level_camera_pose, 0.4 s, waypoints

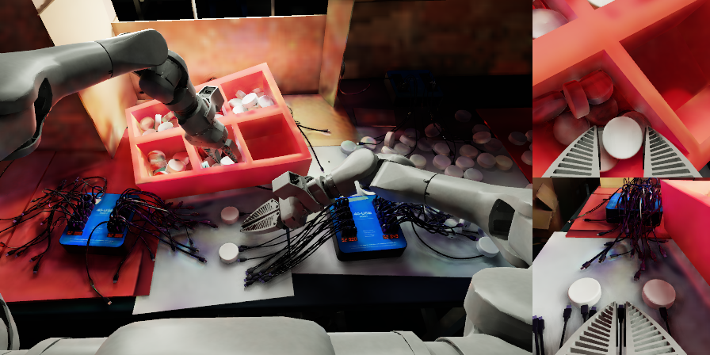R -64 768 489, -81 59 -6, -7 0 100, 8. L -119 702 666, 26 94 20, 91 -18 -37, 56. Camera 801, -2 76 65, 100 2 0
R484692372419559494493500600008 L470675416526594520591482463056

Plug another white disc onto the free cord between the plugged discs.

R484692372419559495494500600000 L471676417527594520591482463047
